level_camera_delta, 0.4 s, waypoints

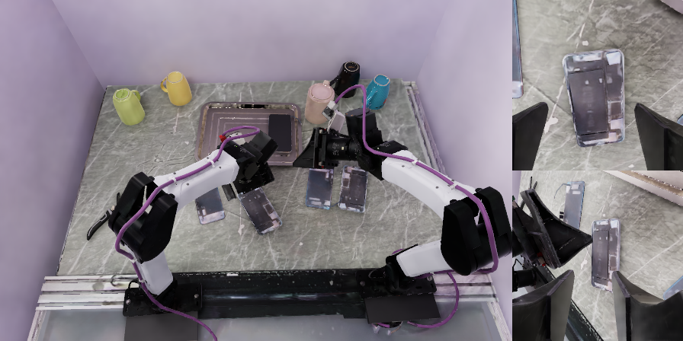R 110 799 494, -78 52 36, 63 69 36, 39. L -36 880 462, -8 90 42, 91 -11 40, 85. Camera 965, -1 86 51, 100 2 0

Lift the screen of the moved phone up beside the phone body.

R500493507502501502501 L452487531501515493501
